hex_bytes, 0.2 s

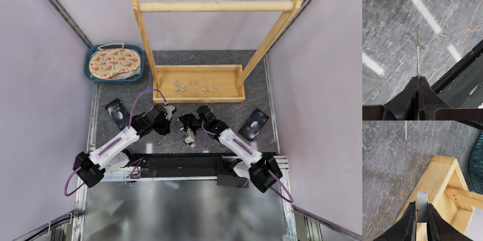R 2 866 192, -85 53 4, -48 -79 38, 8. L -65 884 137, 52 84 12, 76 -39 -52, 0. Camera 1004, 0 98 21, 100 0 0

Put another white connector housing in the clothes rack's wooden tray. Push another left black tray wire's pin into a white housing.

80A80D7FC7F78047D9FFF7F37FC8048008027F6FFF
